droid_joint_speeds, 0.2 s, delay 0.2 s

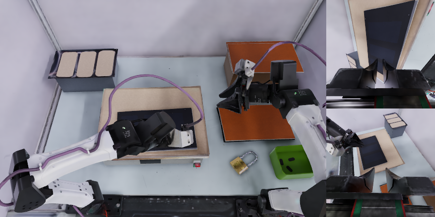R joints 7 75 71 -38 -63 -36, 287 -127 286, 24 92 -30, 97 -26 -3, 35. L joints -61 71 63 -47 -20 34, 209 86 195, 57 -32 -76, -82 -13 -56, 14. Camera -169 34 937, 54 3 -84, 4 -100 -2

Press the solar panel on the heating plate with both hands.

[0.71, -0.42, -0.41, 0.20, 0.90, -0.08, 0.74, 0.64, 0.77, 0.86, -0.63, 0.70, 0.40, 0.95]
